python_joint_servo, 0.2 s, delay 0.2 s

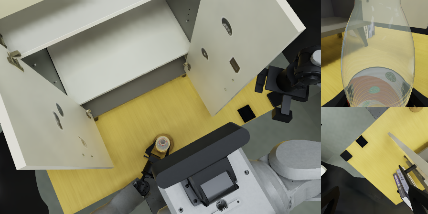R joints -47 -131 25 152 -34 14 78, 192 -319 593, 1 0 -100, 68 73 1, 89. L joints 12 53 -88 -106 19 -31 -24, 247 9 120, 58 -81 -9, -81 -58 0, 60. Camera 159 69 1351, 19 -11 -98, -48 -88 0
right.servo_j([-0.816, -2.281, 0.440, 2.661, -0.585, 0.243, 1.357])
right.gripper.move(0.089)
left.servo_j([0.203, 0.922, -1.534, -1.847, 0.336, -0.534, -0.413])
left.gripper.move(0.060)

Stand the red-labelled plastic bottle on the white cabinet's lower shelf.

left.servo_j([0.213, 0.966, -1.523, -1.945, 0.351, -0.473, -0.429])
left.gripper.move(0.053)
